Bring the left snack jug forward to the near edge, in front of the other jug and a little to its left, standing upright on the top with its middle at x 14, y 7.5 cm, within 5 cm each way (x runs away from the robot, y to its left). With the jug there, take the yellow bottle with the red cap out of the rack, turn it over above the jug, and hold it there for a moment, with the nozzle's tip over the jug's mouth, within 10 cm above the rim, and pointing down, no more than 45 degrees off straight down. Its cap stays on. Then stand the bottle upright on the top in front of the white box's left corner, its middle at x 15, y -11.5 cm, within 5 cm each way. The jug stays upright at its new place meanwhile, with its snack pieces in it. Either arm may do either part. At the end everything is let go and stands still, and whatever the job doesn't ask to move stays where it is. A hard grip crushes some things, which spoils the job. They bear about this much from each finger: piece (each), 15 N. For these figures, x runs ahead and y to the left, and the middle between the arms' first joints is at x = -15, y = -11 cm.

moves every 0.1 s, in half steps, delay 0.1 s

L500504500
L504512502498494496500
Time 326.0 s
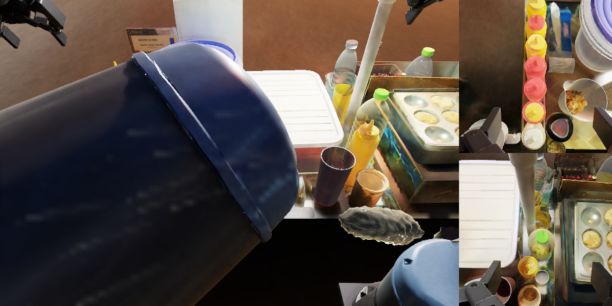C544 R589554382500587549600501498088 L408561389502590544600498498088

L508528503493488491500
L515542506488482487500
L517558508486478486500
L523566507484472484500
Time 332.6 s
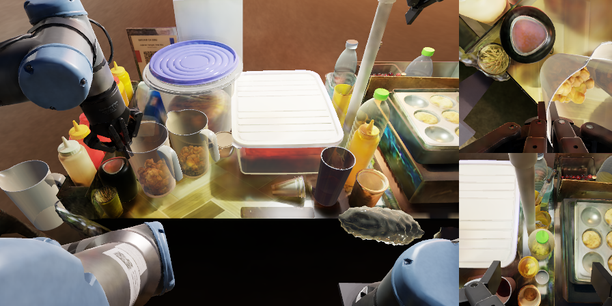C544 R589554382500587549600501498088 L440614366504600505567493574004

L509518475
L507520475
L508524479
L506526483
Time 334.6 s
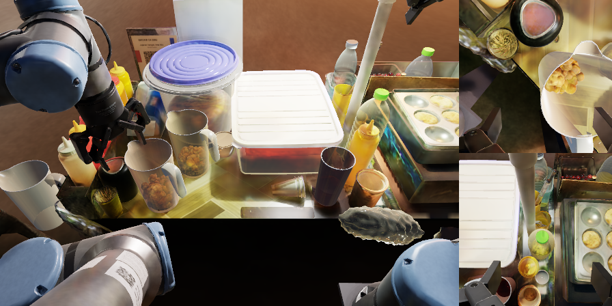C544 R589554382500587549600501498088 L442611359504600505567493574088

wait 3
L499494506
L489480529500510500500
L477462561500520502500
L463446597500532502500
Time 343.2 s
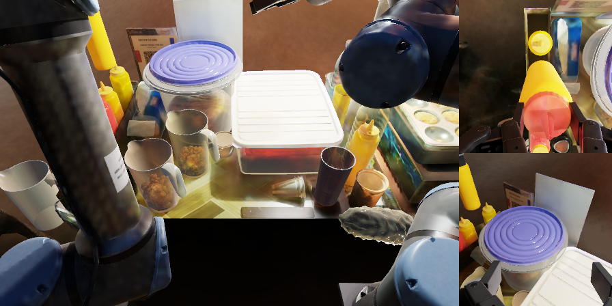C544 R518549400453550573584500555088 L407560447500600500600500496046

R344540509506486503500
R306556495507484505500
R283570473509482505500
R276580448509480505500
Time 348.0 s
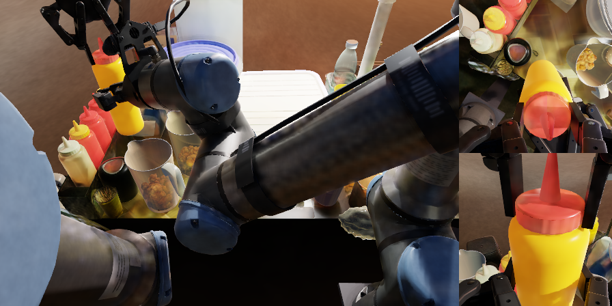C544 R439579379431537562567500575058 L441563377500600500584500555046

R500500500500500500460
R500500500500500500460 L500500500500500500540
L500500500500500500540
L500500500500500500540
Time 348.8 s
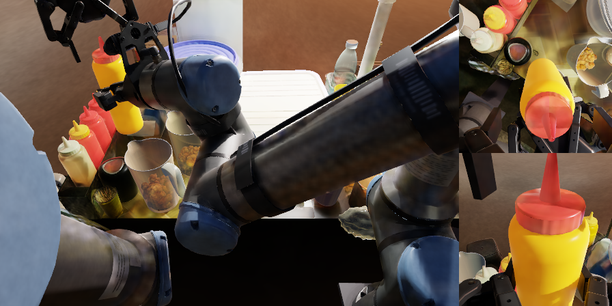C544 R439578379430533563567500575057 L442562377500600500584500555087

R498500500523500525490 L498468502
R498500500521500522490 L498470502
R500500498518500518490 L498470500
R500502498509500511490 L500474502
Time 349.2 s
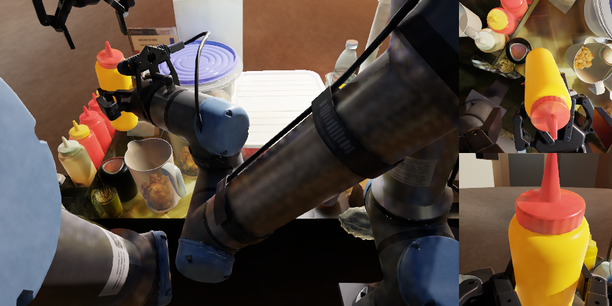C544 R439578379426513566567500574057 L442556377500600500584500555087

L500474502
R500502500520498482490 L500478502
R500502500540496463490 L498478502
R500500500567492440490 L498482502
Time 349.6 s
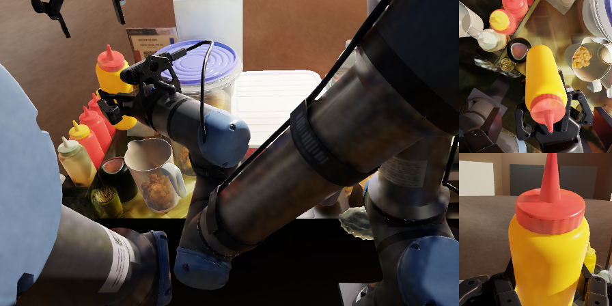C544 R439578379426509567567497575057 L442552377500600500584500555087

R498500498578490428490 L498482502
R498500498589488421490 L500484500
R500500498589490419490 L498486502
R500500498589490421490 L498488502
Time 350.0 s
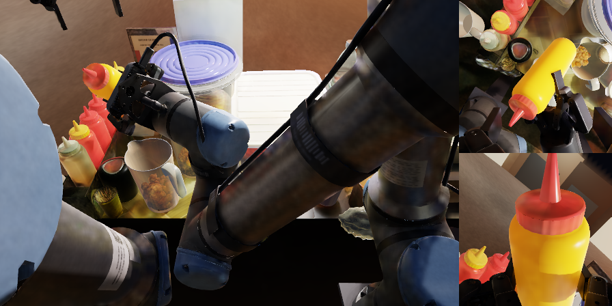C544 R439578379426509567544431558057 L442549377500600500584500555087

R500502500589490419490 L498488502
R500500500589488421490 L500490500
R500500500589488419490 L500490502
R500500500589490421490 L498492502
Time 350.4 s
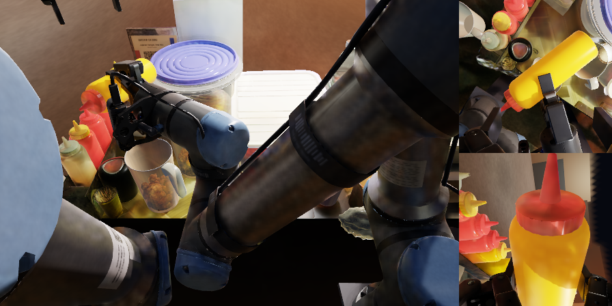C544 R439578379426509567503401516057 L442547377500600500584500555087

R500502500589490419490 L498492502
R500502500589490421490 L498492500
R498502498589490419490 L500492502
R500500498589490421490 L500494502
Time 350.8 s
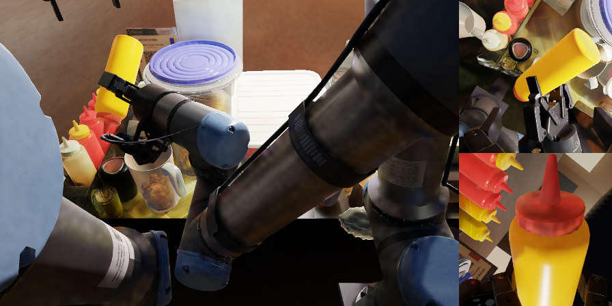C544 R439578379426509567455419461057 L442545377500600500584500555087

R500500500589490419490 L500496502
R500500498574490431490 L498494502
R500502500562492442490 L498494502
R500500498533496470490 L498494502
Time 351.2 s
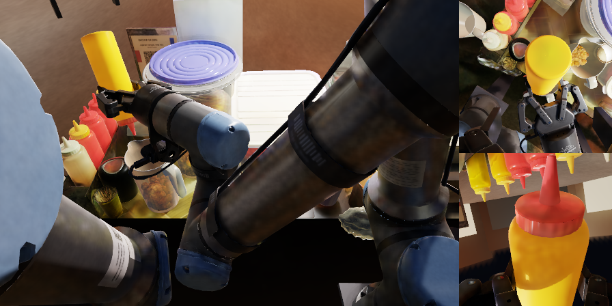C544 R439578379426509567433481428057 L442544377500600500584500555087

R500500500515498488490 L500496500
L498494502
L498494502
L498494502
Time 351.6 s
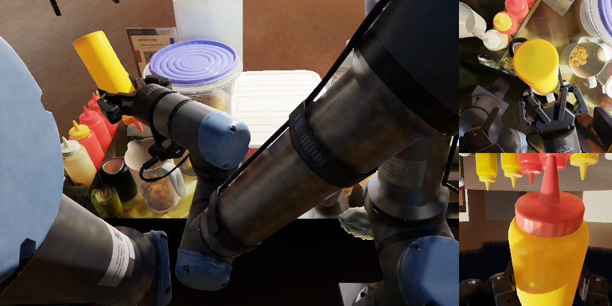C544 R439578379426509567433500426057 L442543377500600500584500555087

L500496500
L500496502
L498494502
L498496502
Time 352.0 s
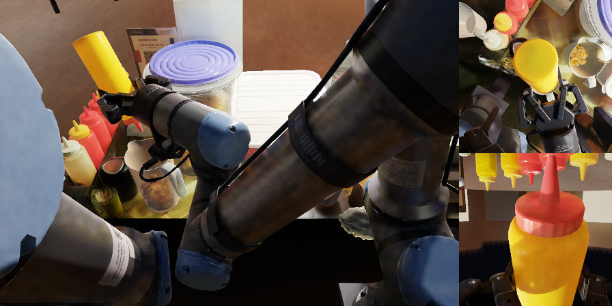C544 R439578379426509567433500426057 L442542377500600500584500555087

hold
hold
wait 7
R507500493487506510490
R514500484474510519490
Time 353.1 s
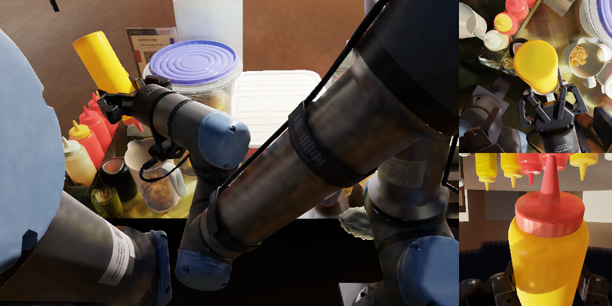C544 R439578379426509567433499426057 L441542377500600500584500555087

R521502477465514526490
R524500479467514528490
R526502479467516528490
R526502481467516528490
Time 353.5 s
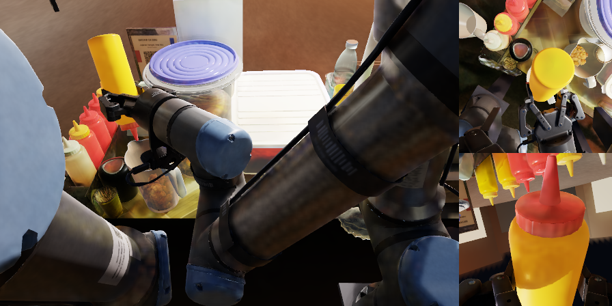C544 R442579376430511570429478433057 L441542377500600500584500555087

R526504481467514528490
R526504485467514530490
R526504485469516530490
R527504487470516532490
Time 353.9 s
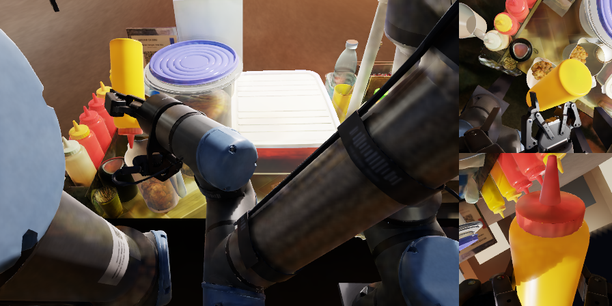C544 R447579373435514575431449449057 L441542377500600500584500555087

R527506487470516532490
R529508487470516532490
R529508487469518530490
R529508489472518532490
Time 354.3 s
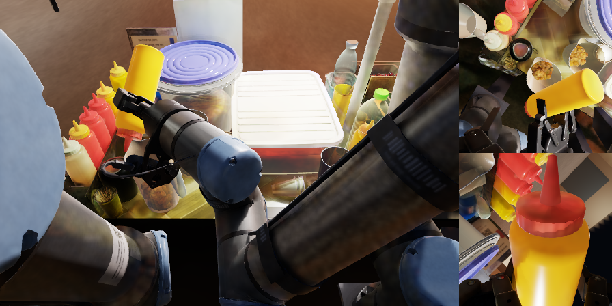C544 R451581370439516578437430465057 L441542377500600500584500555087

R529508490472518534490
R529508492474516533490
R529508492472518534490
R527510493474518533490
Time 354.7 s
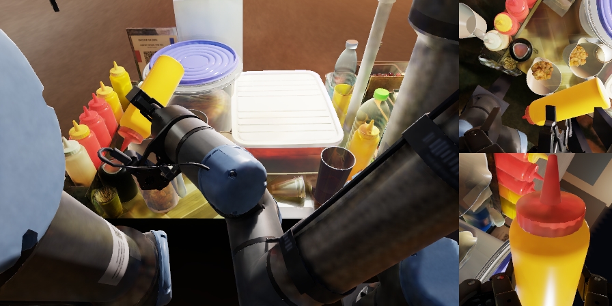C544 R457582368445519581453413488057 L441542377500600500584500555087

R527510493474518533490
R530512494476518533490
R530512494474518533490
R528512495476520535490
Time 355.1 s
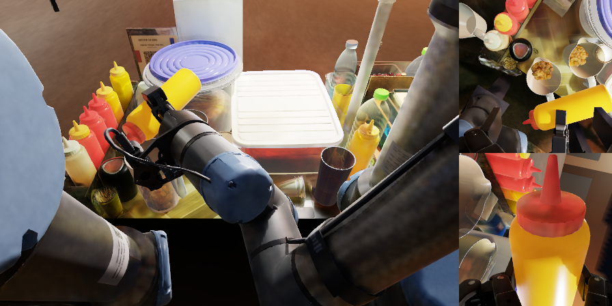C544 R462585367450522584472404508057 L441542377500600500584500555087

R528512495476520535490
R528512497478520535490
R528514497478520535490
R528514499478520537490
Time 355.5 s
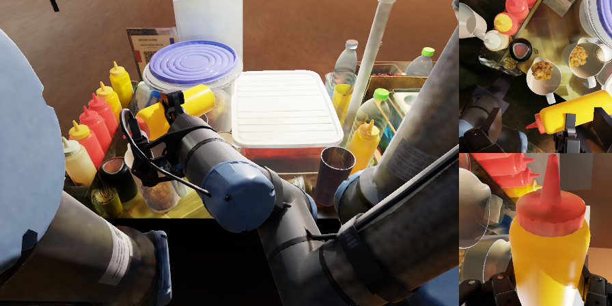C544 R467587366456524586495403525057 L441542377500600500584500555087

R528514499478520537490
R528514499478520537490
R526516499480520537490
R526516499480522537490
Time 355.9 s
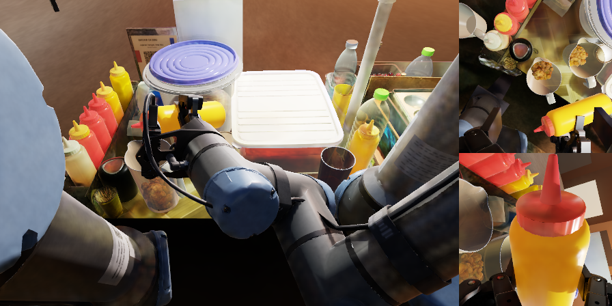C544 R471590366461527588518408536057 L441542377500600500584500555087

R526518499482522536490
R524516499482522536490
R522516499484522536490
R524516501482522536490
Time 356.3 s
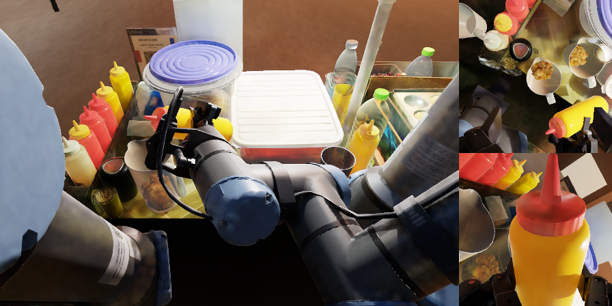C544 R477594366467529590546422542057 L441542377500600500584500555087

R522516501482522538490
R522518501484522538490
R520518502486522538490
R520518500486522538490
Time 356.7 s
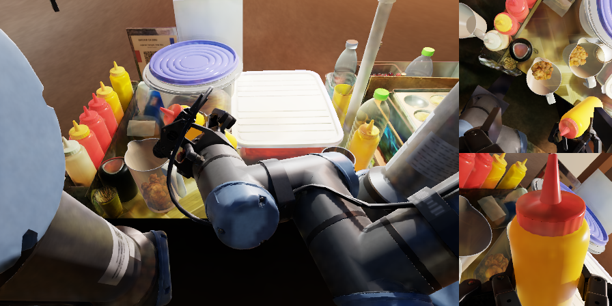C544 R481597366473532591568440541057 L441542377500600500584500555087

R520520502484522538490
R520520502486524538490
R520520502486524538490
R518520502489524540490
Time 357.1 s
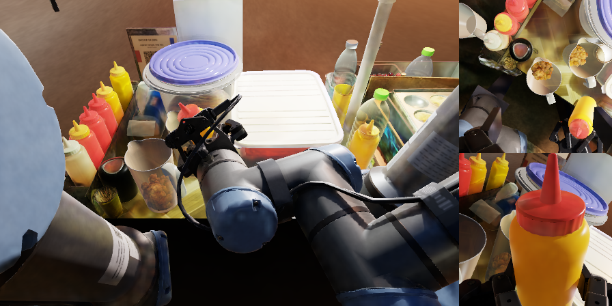C544 R484601367478534591584459536057 L441542377500600500584500555087

R516522502489524540490
R517522504488524538490
R519524504491518527490
R519526504494512519490
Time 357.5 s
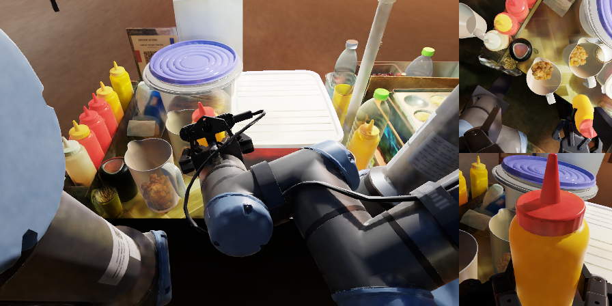C544 R487605367483536592596484524057 L441542377500600500584500555087

R517528504497508512490
R517528504497508512490
R517528506497508512490
R517528504497508512490
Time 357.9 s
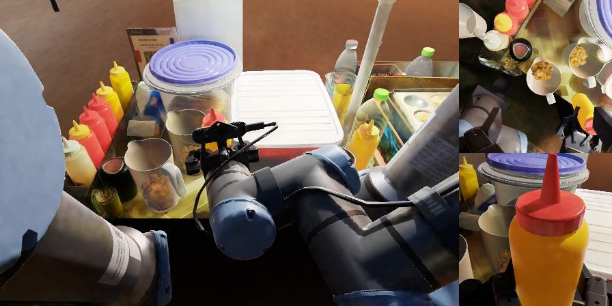C544 R491610368486537592598496517057 L441542377500600500584500555087

R515528504499506506490
R513528505
R513530505
R513530507
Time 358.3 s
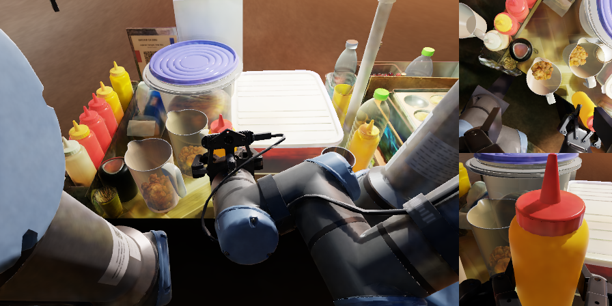C544 R493615369487538592599500514057 L441542377500600500584500555087

R511530505
R509530505
R509532505
R509530507
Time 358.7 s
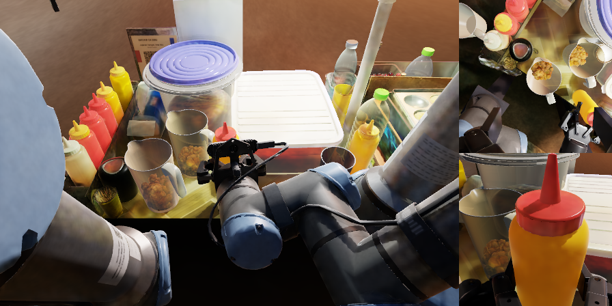C544 R495621369487538592599500514057 L441542377500600500584500555087

R507532507
R505530505
R505532505
R505530505
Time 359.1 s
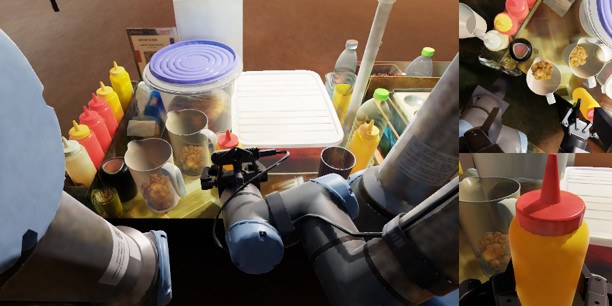C544 R496626370488538592599500514057 L441542377500600500584500555087

R505532505
R503532506
R502524504
R502518502
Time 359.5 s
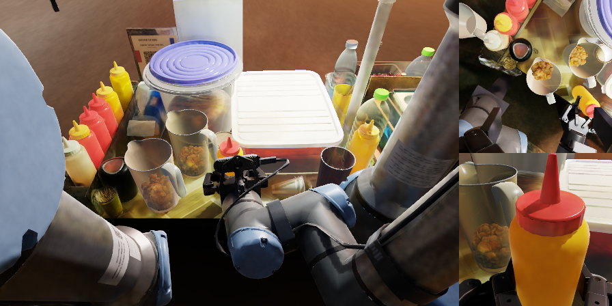C544 R497632371487538592599500514057 L441542377500600500584500555087

R500510500
R500510500
R500504500
hold
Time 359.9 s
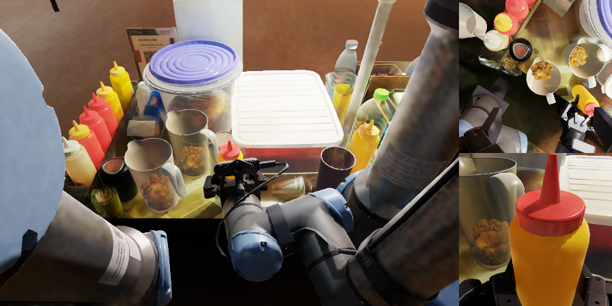C544 R497634371488538592599500514057 L441542377500600500584500555087

R500500500500498500531
R500500500500498500531
R500500500500500500531
R500498500500500500525
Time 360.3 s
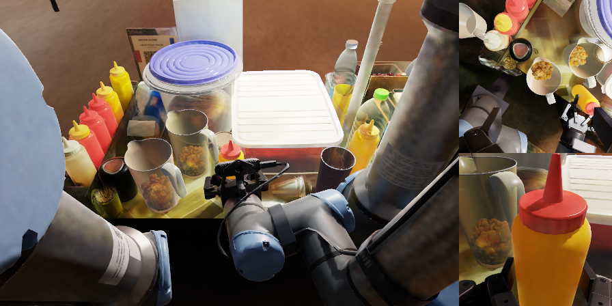C544 R497635371487538592599500514063 L441542377500600500584500555087

R501490492500500502511
R502484484
R503478475
R501476476
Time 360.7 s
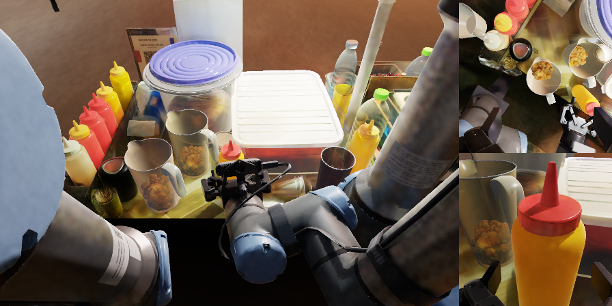C544 R497633370487537592599500514088 L441542377500600500584500555087

R503476475
R503478475
R503478475
R501480478
